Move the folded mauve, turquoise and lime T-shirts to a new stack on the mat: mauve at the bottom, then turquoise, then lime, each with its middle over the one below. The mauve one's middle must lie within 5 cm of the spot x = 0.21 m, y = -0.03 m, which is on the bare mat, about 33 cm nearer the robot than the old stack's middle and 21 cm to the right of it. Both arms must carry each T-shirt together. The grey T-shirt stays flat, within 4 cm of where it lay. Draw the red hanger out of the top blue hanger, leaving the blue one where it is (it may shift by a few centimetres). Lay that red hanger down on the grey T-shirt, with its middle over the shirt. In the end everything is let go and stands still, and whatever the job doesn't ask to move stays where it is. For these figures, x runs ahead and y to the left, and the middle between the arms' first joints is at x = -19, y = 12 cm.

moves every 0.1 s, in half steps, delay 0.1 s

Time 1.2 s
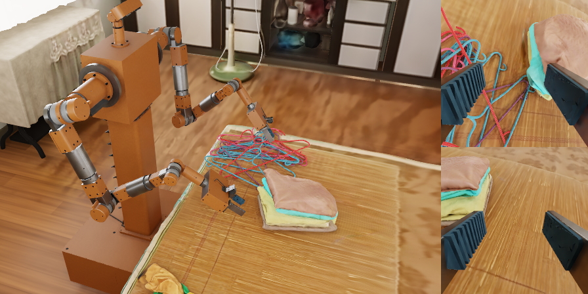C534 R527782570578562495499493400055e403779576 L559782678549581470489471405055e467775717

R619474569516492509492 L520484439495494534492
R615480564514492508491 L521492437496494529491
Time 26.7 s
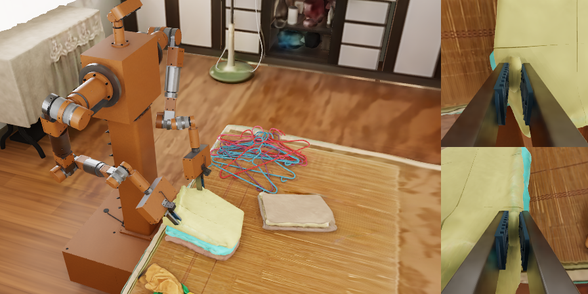C534 R459806572558581490460518410009e353770619 L479806622509597479459485410010e448773701

R498482501500500500527 L499480503500500500527
R494464496500500500523 L508464510500498496523
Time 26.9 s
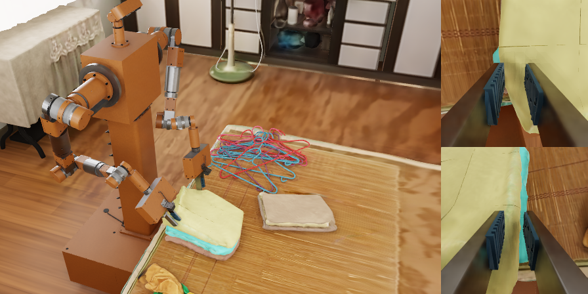C534 R458805571557581490460517410030e353770619 L480805624510598481460486409031e448773700

R488450492500500500511 L517450517502494493511
R485448478 L544454539505486483500
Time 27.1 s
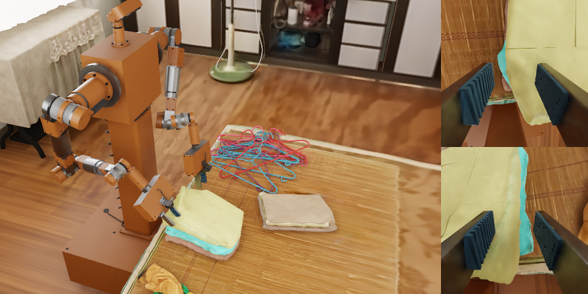C534 R456800571557582490460517410041e355771618 L481800626513597482461488409041e449772700

R484452463 L567460561509480473500
R484460461 L583482580513474465500e506512528
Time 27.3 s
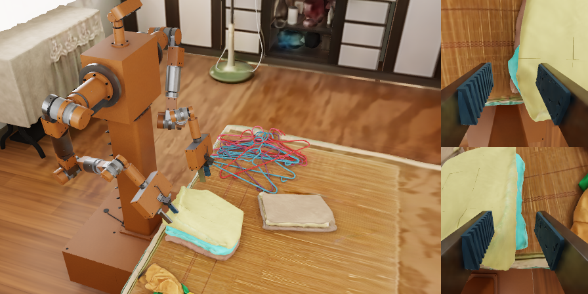C534 R454795567557582491460517410041e358773615 L489795632524596486468494405041e450773700

R484464461 L593504591513468461500e497520544
R482468462 L593522602515466460494
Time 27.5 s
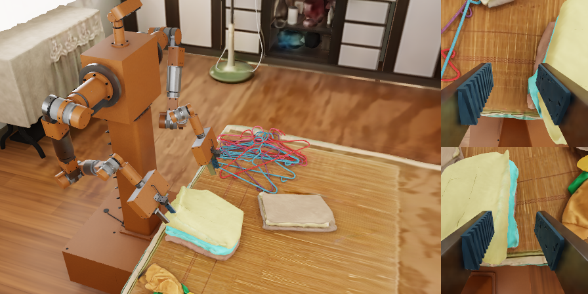C534 R452791563557582490460517410041e360775610 L500795642540592495480503402041e452775705

R482470464 L598526605518464457494
R484472468 L597528603519466459494e491520552
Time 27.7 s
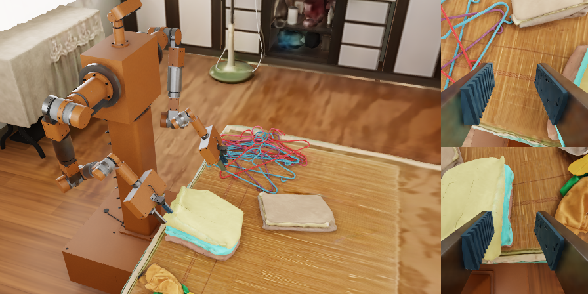C534 R450788560557582490460517410041e362777606 L510797654554584508496511401037e452777711

R484474469 L597528603517466460500e481518546
R488478474 L583538597515470467500
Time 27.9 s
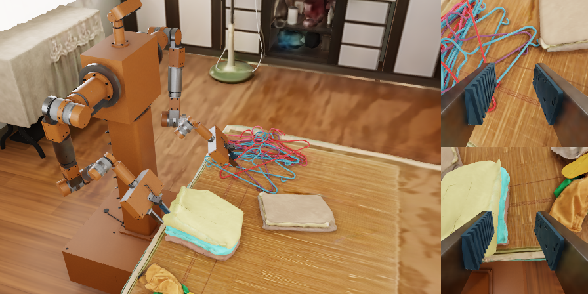C534 R448785556557582490460517410041e364778602 L521800664565574520511517402034e452779717

R491484482e498508467 L578538584513476472500
R494490489e493506475 L571536576510480475500e504508535
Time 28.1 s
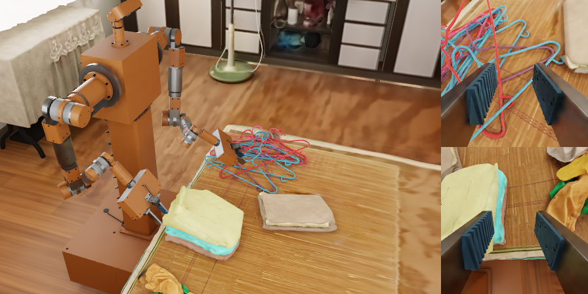C534 R447784554557581490460517410041e365779598 L530805674570565530523520405034e453780721

R497496492 L563534568509484479500e501506525
R499498498 L540528549506488487500
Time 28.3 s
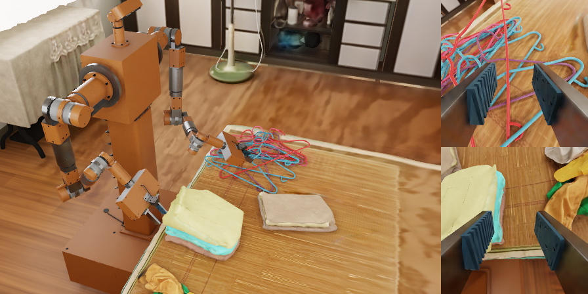C534 R447783553557581490460517410041e365780596 L537808681573558536531520407034e454781725

R497498499 L528516530505492492500
L513508512
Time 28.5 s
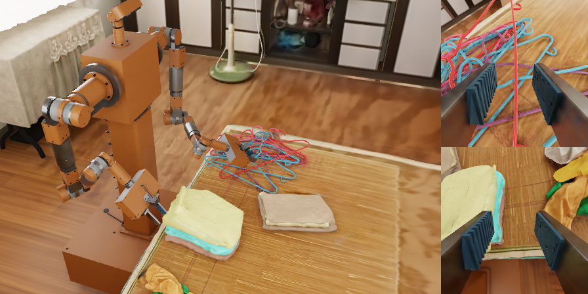C534 R447783553557581490460517410041e365780596 L540810685573555540534521408034e454781726

L503502503
hold
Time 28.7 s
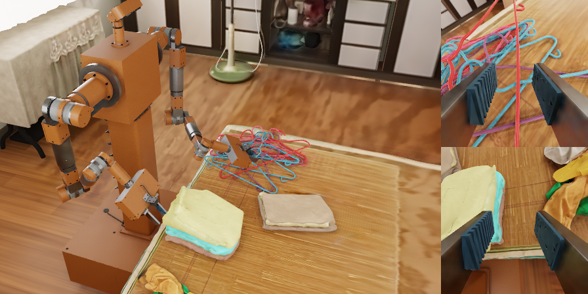C534 R447783553557581490460517410041e365780596 L540810686573554541535521409034e455781726

hold
L510506503
L517512506
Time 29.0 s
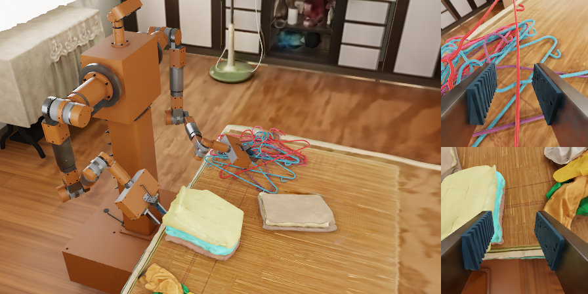C534 R447783553557581490460517410041e365780596 L541811685574554540535521409034e455781726

L536524517
L549534523
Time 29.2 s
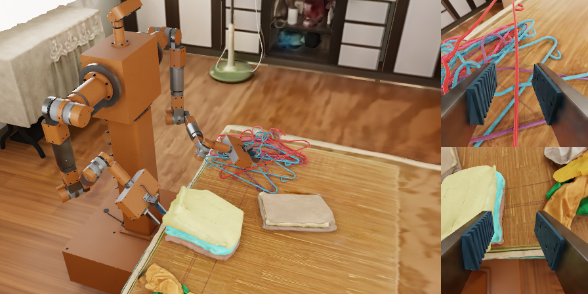C534 R447783553557581490460517410041e365780596 L544813687574555540535521408034e457781727

L548536525
L547538523
